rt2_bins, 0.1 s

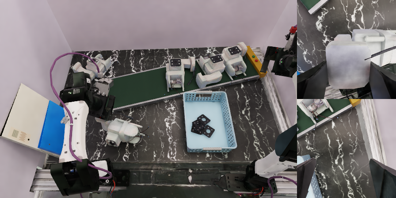R 399 -395 262, 68 -16 -72, -23 -97 0, 89. L 222 313 177, 38 -22 -90, -33 -94 9, 59. Camera -182 65 968, 52 7 -85, 5 -100 -5

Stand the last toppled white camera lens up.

0 128 128 128 128 128 128 7 124 118 127 128 128 122 205
